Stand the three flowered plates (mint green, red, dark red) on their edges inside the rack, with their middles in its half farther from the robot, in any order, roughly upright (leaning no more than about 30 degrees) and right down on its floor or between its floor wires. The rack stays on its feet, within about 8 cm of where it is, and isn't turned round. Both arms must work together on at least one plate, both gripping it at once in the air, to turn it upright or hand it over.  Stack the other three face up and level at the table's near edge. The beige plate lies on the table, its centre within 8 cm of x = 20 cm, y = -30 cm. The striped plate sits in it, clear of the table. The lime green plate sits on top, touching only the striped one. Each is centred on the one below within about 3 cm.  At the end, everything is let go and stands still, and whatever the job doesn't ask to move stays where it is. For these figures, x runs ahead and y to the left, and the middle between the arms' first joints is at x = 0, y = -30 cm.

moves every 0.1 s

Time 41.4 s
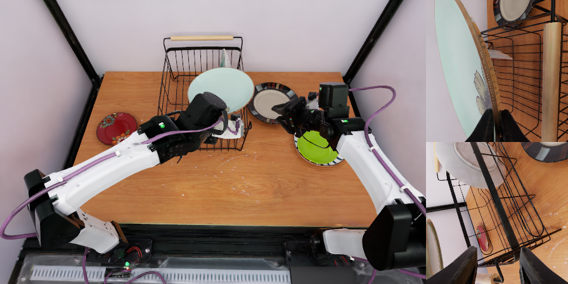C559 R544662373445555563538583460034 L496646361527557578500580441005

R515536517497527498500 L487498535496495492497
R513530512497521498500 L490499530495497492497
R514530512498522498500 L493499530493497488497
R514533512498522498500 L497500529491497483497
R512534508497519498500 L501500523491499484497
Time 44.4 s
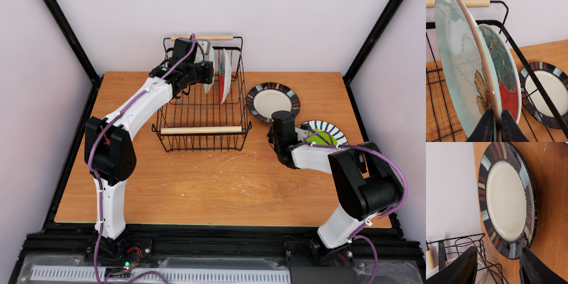C559 R555693389514547587492588453034 L494658418545554571589474463005

L510499503500506493497
L509498502500507494497
L508496502501507494497
L508496502501507495497
L507494500502507495497
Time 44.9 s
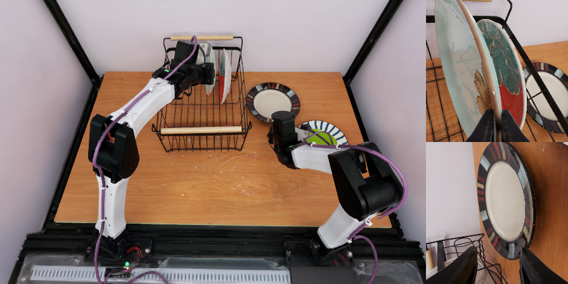C559 R555693389514548587492588453034 L494662420546554570589472464005

L507492499502507495497
L507490498502508495497
L506491497502508496497
L506492496501508496497
L506493496501507497497
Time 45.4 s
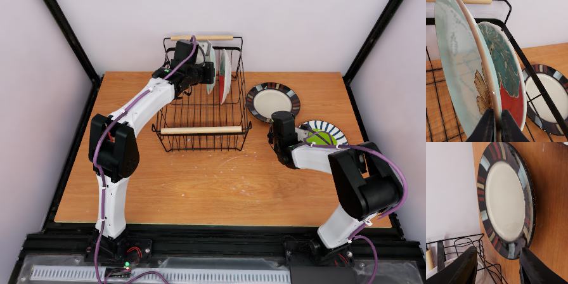C559 R555693389514548587492588453034 L495661420547553570588470463005

L506493496501507497497
L506494495501506498497
L506495496501505498497
L504495496501504499497
L502496497
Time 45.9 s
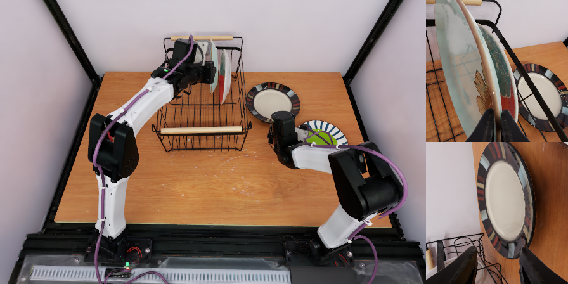C559 R555693389514548587492588453034 L496660420553551568585468458005

L500497498
L499498499
L498498499
L498498499
L498498499
L498498500
L498498499
L498498499
L498498499
L499499499
L499499499
L498498499
L499499499
L499499499
R499504502 L498502501
R498509503 L498506502501499499497
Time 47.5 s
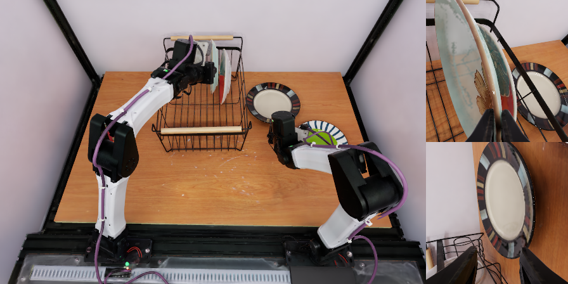C559 R555694389514548587493588453034 L496661419553551567585468457005

R496521506 L498514504
R494532508 L498521507502500497497
R493535512 L498524508
R493531515 L499523508501500497497
R495516514504501501500 L501517507
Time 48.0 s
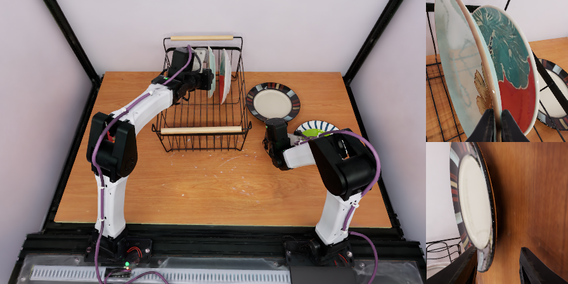C559 R554709391514552584495585448034 L494668420552551568585468459005

R497502519506501502500 L503517506500502497497
R498493522507501502500 L504522505499502498497
R500493521506501502500 L504526504498502498497
R503497518503501501500 L502528502497502499497
R505500515 L501527502496502498497
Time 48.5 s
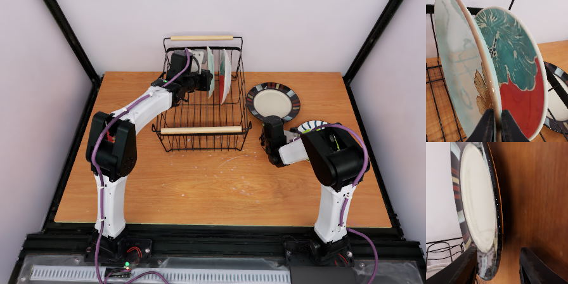C559 R551709397513548587493588452034 L493670421553549570585468458005

R505500514 L501525502496502498497
R507501513 L500523502496502498497
R508503511 L499523502497502499497
R507503511 L498523502497501499497
R507503510 L498523502496501499497
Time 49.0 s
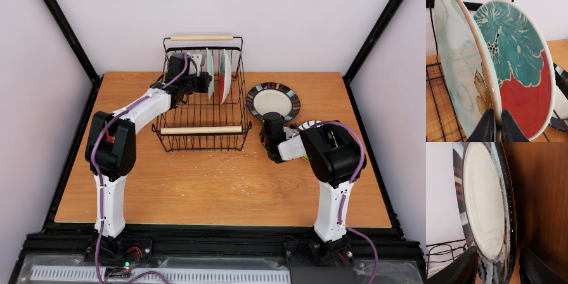C559 R552709401513547587493588453034 L492672421554548569584467457005

R506503507 L498521502496501500497
R506503505 L499518502497501500497
R506502503 L499518502497500500497
R506502503 L500518502497500500497
R506502502 L500518502497500500497
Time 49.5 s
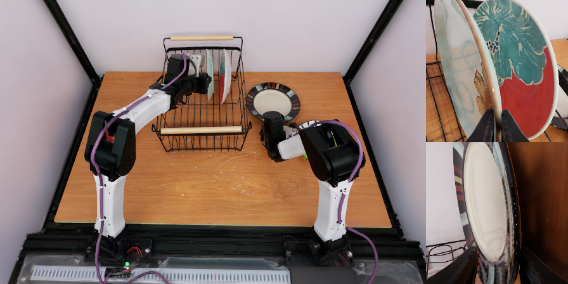C559 R552709402513547587493588453034 L492673421555548569584466457005

R506502502 L500517502497500500497
R506502502 L500516502497500500497
R504502501 L500516502497500500497
R502502500 L500515501497500501497
L501511500497500501497
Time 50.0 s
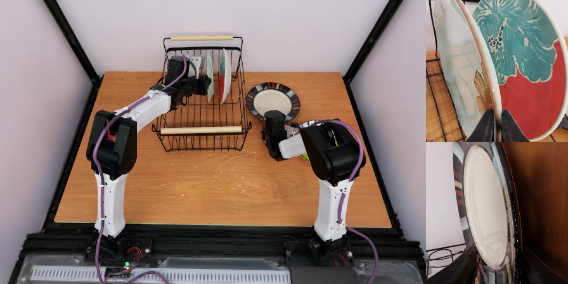C559 R553710403514548587493588453034 L492676422555548568583465457005

L500505499
L500502499
L500502499
L500502499
L500502499
L500502499
L500502499
L500502499
L500502499
L500502499
L500502499
L500502499
L500502499
L500502499
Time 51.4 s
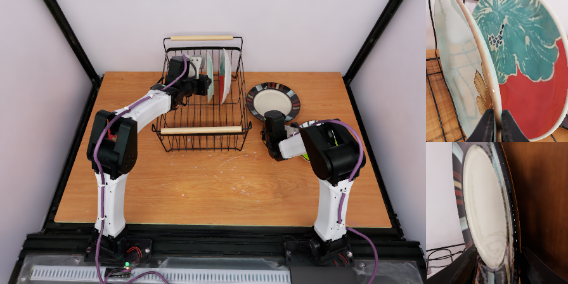C559 R553710403514548587493588453034 L492676422555549568583465457005

L500502499
L500502499
R500500500500500500466 L500502499499500500517
R500500500500500500466 L500502499499500500517
R500500500501500500482 L500502499499500500514
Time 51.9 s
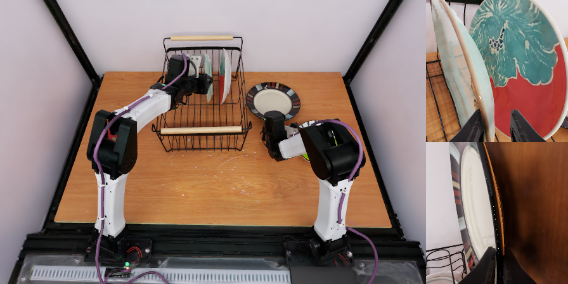C559 R553711402514548586493588452004 L492675423555548568584466458020

R499498501 L500506497
L501506497
L501506497
R503487500504500500496 L501506497
R506475500507500499496 L501506497
R510464499510500498496 L500506497
R514453498512500498496 L500506497
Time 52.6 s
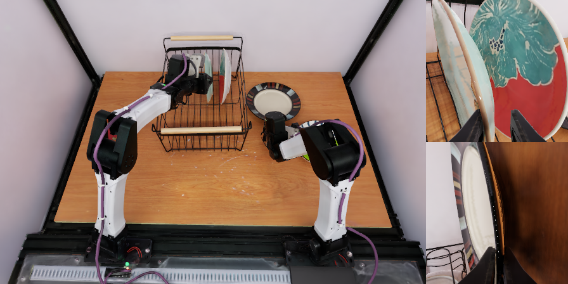C559 R554710401513548587495588452004 L491675423554548569584466458020

R512454500512500499496 L499505495
R509456504512501500496 L497503493
R504458508513501501496 L492499487
R502459509513502502496 L488493482
R502459509513502502496 L484482478
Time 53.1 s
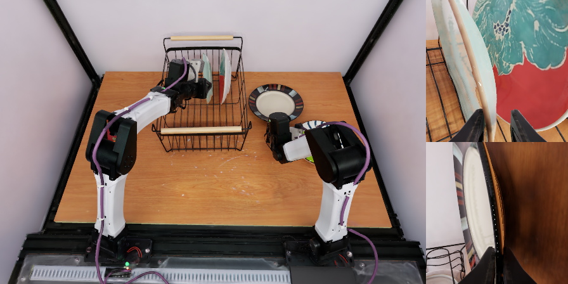C559 R556709400513548587497587452004 L490680419554552566584465459020

R502459509513502502496 L481469477503501499500
R502460509513502502496 L473463477504501501500
R502462510513502502496 L466467475504502505500
R501466511513502503496 L459474475503503510500
R501472510511502503496 L456483474501503514500
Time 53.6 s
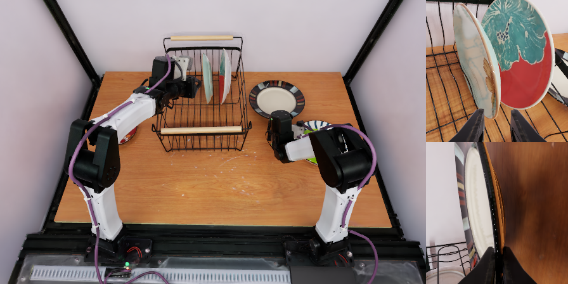C559 R556704400513545589497589455004 L480668412552551569585470458020

R501480509509502502496 L462490477500504514500
R504483505507502502496 L462495477499504517500
R506484501505501501496 L460498476499505519500
R506486499503501501496 L466501479498504517500
R512479492502499501496 L461499479499504518500
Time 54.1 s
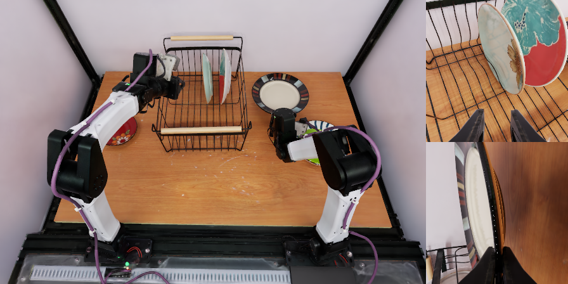C559 R559698401515539591495592462004 L467664407545558568588485455020

R517474486 L458499479499504519500
R515480486500497501496 L465500482499503517500
R512479484499493501496 L465500483500502516500
R506481483497489501496 L468501483500502516500
R503483477495484501496 L466502483500502517500
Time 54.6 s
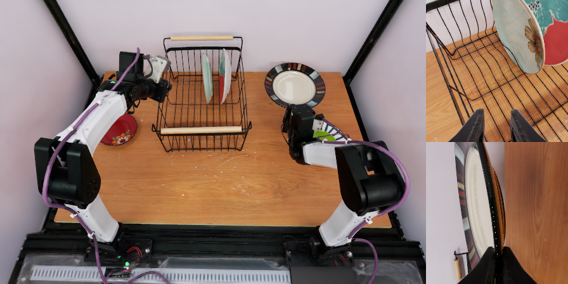C559 R568683396515533593494594468004 L456663403538564567588499452020

R498490481494485501496 L470502485499501514500
R492487481495483502496 L469504485499501514500
R486487479495480502496 L469506485499502515500
R483485474494476502496 L466507484499502516500
R481491478494478502496 L470506485500501514500
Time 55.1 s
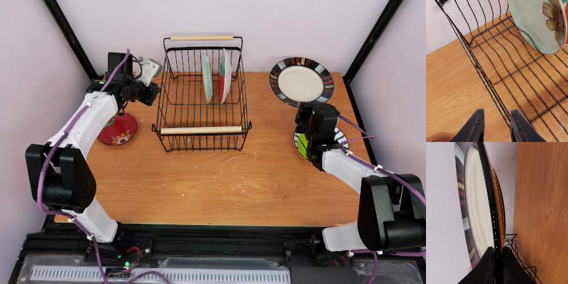C559 R571670388503531595497595469004 L446664401529568567586512450020

R478489477495478502496 L471507485500501514500
R473491475496477501496 L472509484500501514500
R469491469495474501496 L469511484500501516500
R471494474495477501496 L473509486500501513500
R469493473496477501496 L474510486501501514500
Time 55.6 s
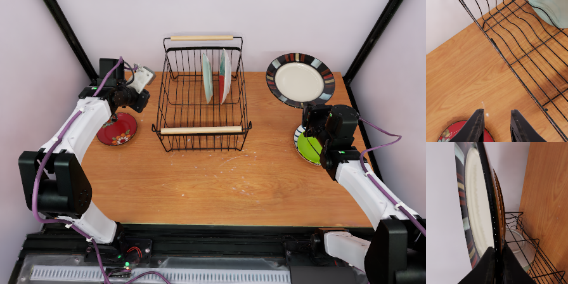C559 R568659379488528595502596472004 L437667397521571567583524449020

R467494472496477501496 L475510486501502514500
R465493467495475501496 L472512485502501516500
R469495472496478502496 L475507490503501513500
R467495471496477501496 L475506491504501514500
R465495470496476501496 L475506491504501514500
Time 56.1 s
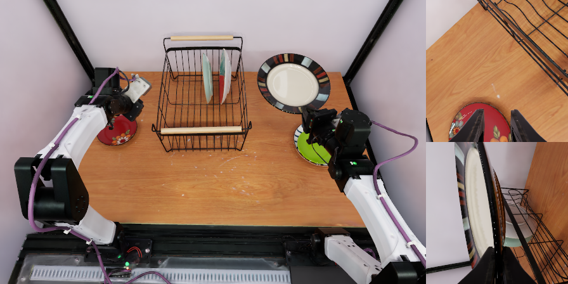C559 R562652368473527593508596475004 L430673392513573567578534447020

R462494465496474501496 L473510489504501515500
R465495470496477501496 L477507491504501513500
R463493469497476501496 L476507492504501514500
R461494467497475501496 L476507492505501515500
R458493462497473501496 L473510490505501516500
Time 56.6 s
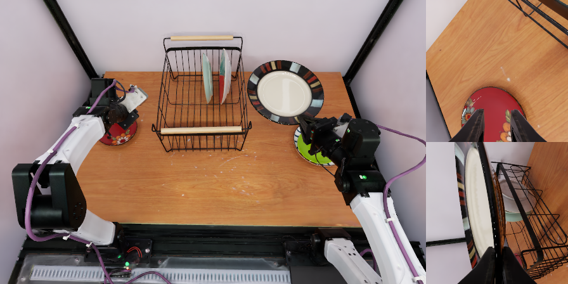C559 R556649357460526588513596477004 L424678388504573568571546446020

R460494468497475501496 L477507491504501513500
R457495465498473501496 L477506492504501514500
R456498464498472501496 L477506492505501514500
R454499458497471501496 L475511489505501516500
R461501466497474501496 L479507491504500513500
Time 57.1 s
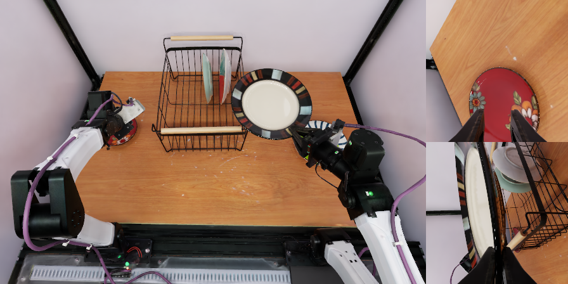C559 R547645345444524580519597484004 L417684384496572569563556445020

R460508465496474501496 L480505493504500514500
R460515465494473500496 L481504493505501515500
R457521460493472500496 L480508489504501516500
R455529456492470499496 L481511486504501517500
R455535455491470499496 L483508488504500517500
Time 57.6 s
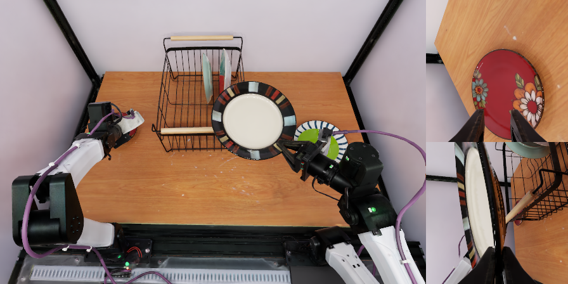C559 R536645333429521567522597494004 L413689380488570571552565445020

R457538457491470498496 L484507488505500518500
R467532468491476498496 L487502493505500514500
R469533470491477498496 L491500493505500514500
R469534469492477498496 L494500493505501514500
R465539465493475498496 L496502489504501515500
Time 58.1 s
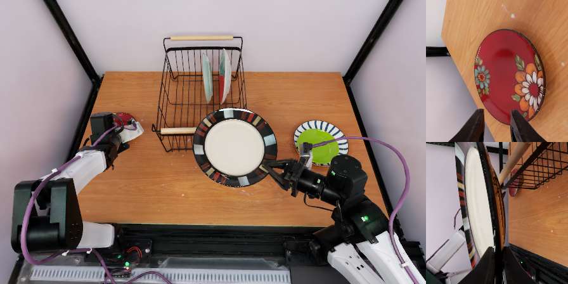C559 R527655323417524551526596496004 L409693376479565573542573447020

R469533469493478498496 L498502491503501512500
R472531474495479498496 L499500492503500511500
R473530478496480498496 L499499493504500511500
R471536476496479498496 L500501491503500512500
R474531477496480498496 L499501492503500510500
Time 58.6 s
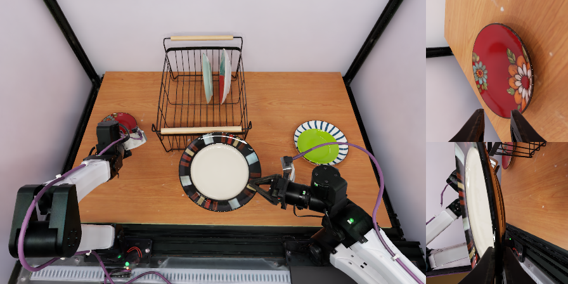C559 R519667315411528535530595499004 L411696372474561574532578447020

R477536481494481497496 L499499494503499509500
R480539488494482497496 L499498494503499509500
R479542489494481498496 L501499493503499509500
R482545492493480497496 L501499493502499508500
R486543496493481498496 L499499494502499507500
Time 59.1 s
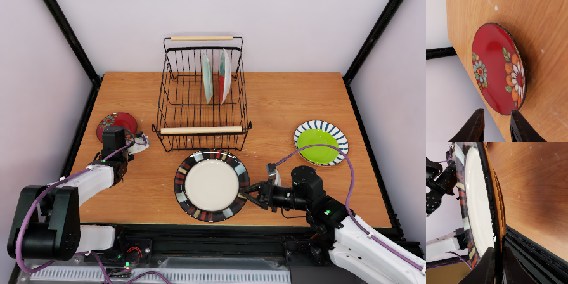C559 R515685316411539525539592496004 L412697370470558576526581448020

R489528495495483501496 L497497496502498505500
R493523499496485502496 L497497497502498504500
R493518497497485504496 L497497497501499504500
R492520496495484504496 L498498497501499503500
R492516490493485504496 L498499496501499503500
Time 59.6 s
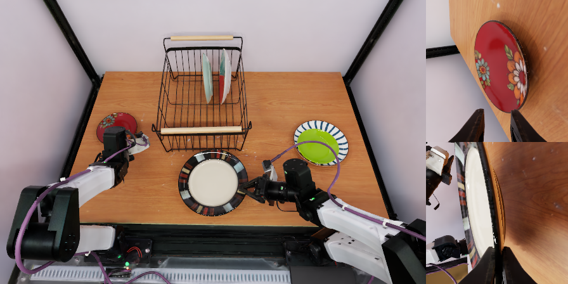C559 R516696324414545525545589495004 L412696370468556576524583449020

R492513485493485504496 L498499497
R491510482493485506496 L499500498
R491511482492485506496
R492514481490486505496
R493514480489486505496
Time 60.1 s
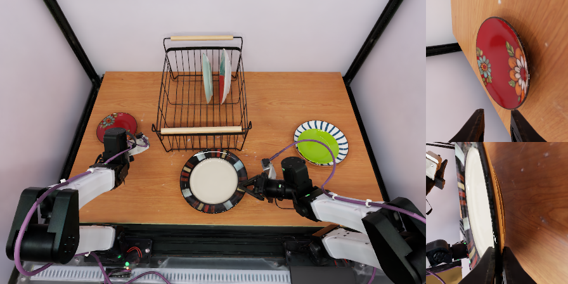C559 R517700327415545526546589497004 L411696370467555576523583450020

R492512478489486505496
R492512477489486506496
R492512476489486506496
R492512475489486506496
R493510473489486506496
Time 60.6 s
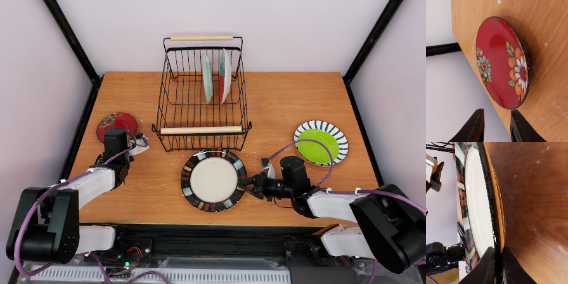C559 R517703329415545526546589498004 L411696369466555576523583450020

R492508471488486506496
R493507470488486506496
R493508469487486505496
R493510469486486505496
R494510468486486505496
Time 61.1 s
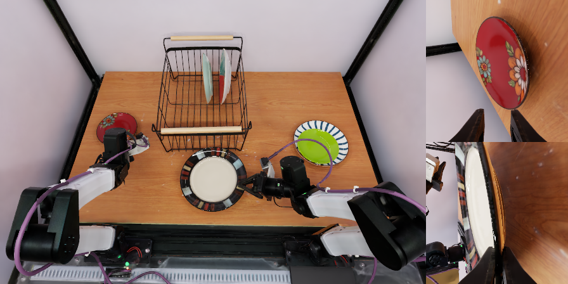C559 R516703329414545525546589499004 L411696369467555576523583450020

R494509469487487505496
R494504473489488505496
R493498479492489506496
R493494483494491506496
R494494486495492505496
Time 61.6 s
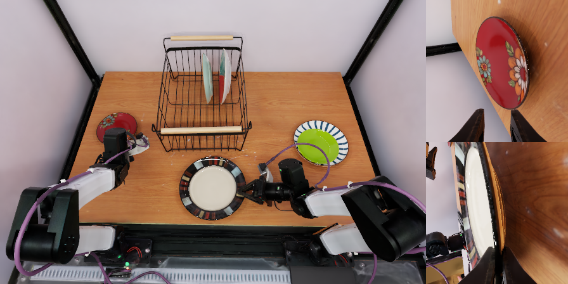C559 R516706324412545517545589494004 L411696369467555576523583450020

R495494490497494504496
R497495493497495503496
R498496496499497502496
R498497499
R498497501
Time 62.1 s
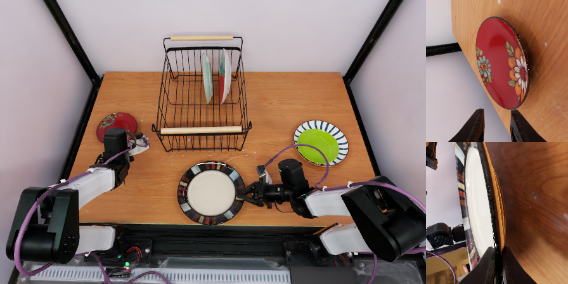C559 R515705321410543511542590493004 L411696369467555576523583450020

R499497503
R499497504
R500501506 L499504501499500500507
R499505508 L498508501499500500507
R499511509 L496519502499500500505
R499517510 L493530503
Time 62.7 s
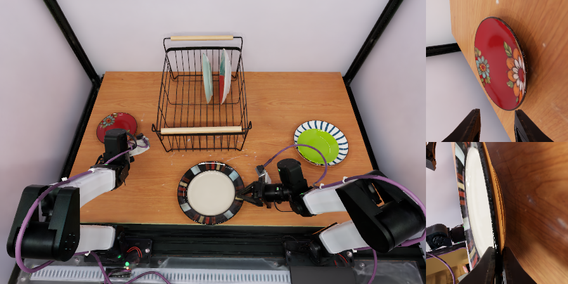C559 R515708322411544510543590491004 L411699369467556576522583449026

R499515508 L492536506
R499509507504500502496 L490531509
R499504506504501501496 L491516512505500499500
R501502504503501501496 L492506517506500499500
R501502503 L492501519506500499500
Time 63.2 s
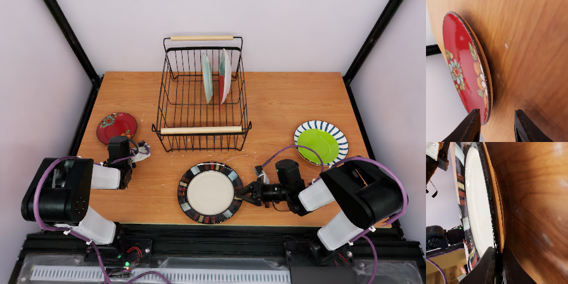C559 R514711324410543510542590493004 L409710370467558574522581446026

R501502502 L492500519504500499500
R501503501 L492499519504500499500
R502502500 L493494521504500499500
R502502500 L493495521504500499500
R502502499 L493496519503500500500
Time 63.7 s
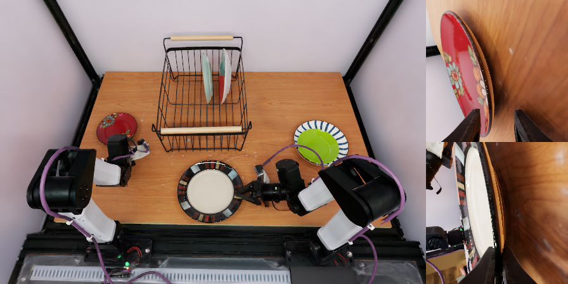C559 R514711325410542511541591494004 L408712373467557575522582447026

R502503498 L493497518
R502503498 L493497518
R502503497 L493497516
R502503497 L494497513
R501503497 L495497510
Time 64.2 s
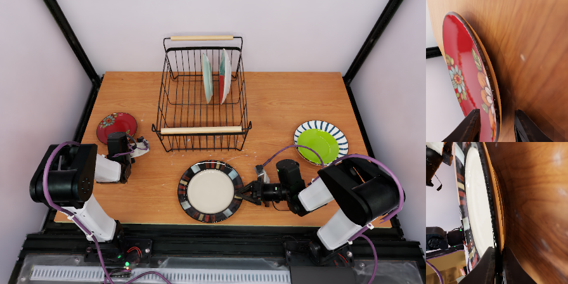C559 R515711324410542511541591494004 L407713376467557576522582448026

R501502498 L495497509
L495497509
L495497509
L496497507
L498498505
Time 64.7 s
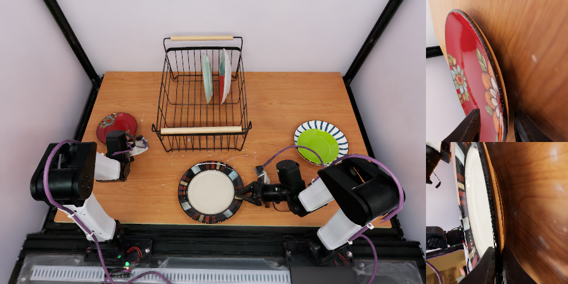C559 R515711324410542511541591494004 L406712378467556576522583448026

L500499502
L500499501
hold
hold
R500500500500500499516 L500499500500499500474
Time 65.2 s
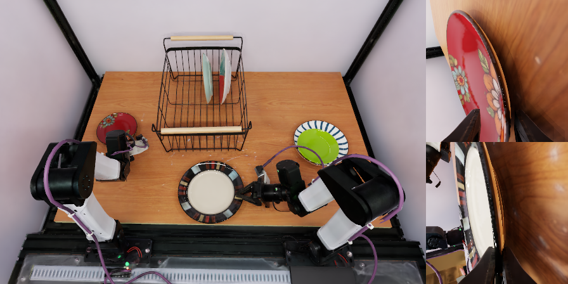C559 R515711324410542511541591494005 L406712378467556576522583449020

R500500500500500499516 L500499500500499500474
R500501500500500499514 L500499500500499500487
R502505501498502497500 L499497502
R502505501497502497500 L499494504503499500500
R502505501497502497500 L500494504503500500500
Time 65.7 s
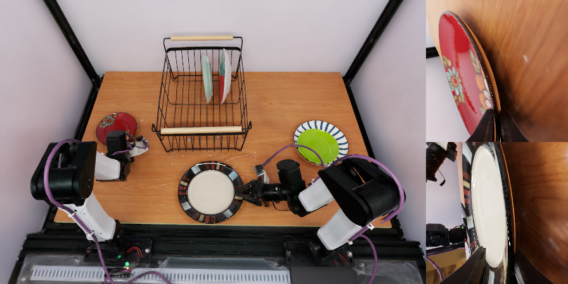C559 R514710324409540511540592497019 L406713377468558575522581446004

R503505501497502497500 L499483505503500500497
R502506501498502497500 L499472506503500501497
R502505502498502498500 L498461507503501501497
R501505502 L498452509504501502497
R502504503499502498500 L498460508504501502497
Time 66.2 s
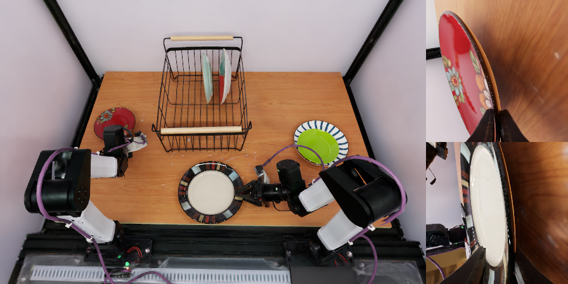C559 R514710324409541510540591495019 L406705379468557576522582448004

R501504502 L497475505
R504503501 L498491500
R508501499 L498497497
R516497497 L498494499
R522493495 L498491501
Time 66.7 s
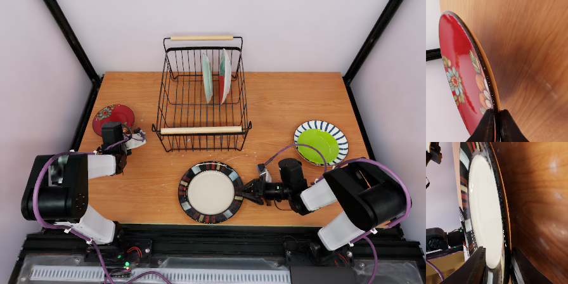C559 R517709326410542514542591495019 L406703379468558575521582446004

R527491491 L498491502503500500497
R527492484496497500500 L498491502503500500497
R532491485495499501500 L497487504
R536492486494502501500 L497485505
R539493489493508502500 L498474510501500497497
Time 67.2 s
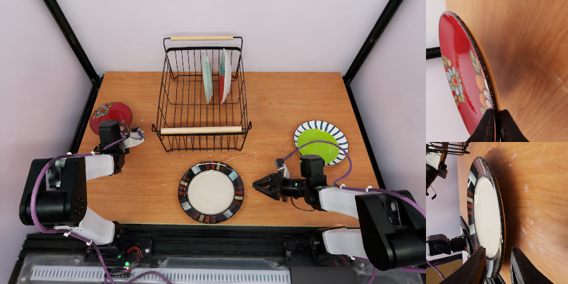C559 R531703329413543524543590495019 L404700380467556576521583448004

R538495490492510503500 L499464515501500493497
R524498486492506504500 L500469513501500493497
R517498488493506504500 L507470512500500489497
R514497491494506505500 L515476509498500485497
R517494496496508505500 L520477509496500481497
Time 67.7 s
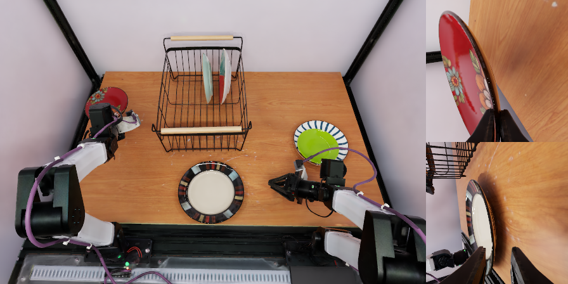C559 R543702330418544536542589486019 L405686386472556578528583451004

R521494500496511505500 L526471511497500478497
R520494500496511505500 L531468511498500476497
R517493501497510505500 L531473509497500477497
R518493502498511506500 L537477507496500476497
R519494503498512506500 L540479506495500476497
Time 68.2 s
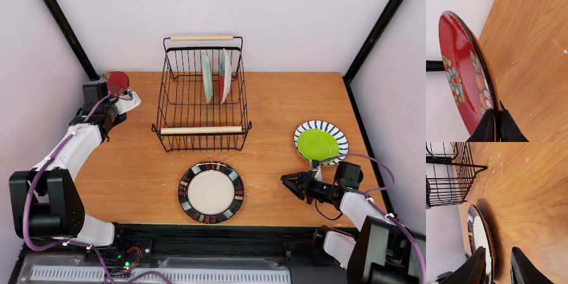C559 R553701334426545551539589478019 L412671392484560579547575453004

R517494503498511506500 L538484506495500477497
R518494503498511506500 L539484508495500477497
R519495503497512506500 L540487509494500476497
R520495504497512507500 L540491509493500477497
R522494505497513507500 L544492509492501477497
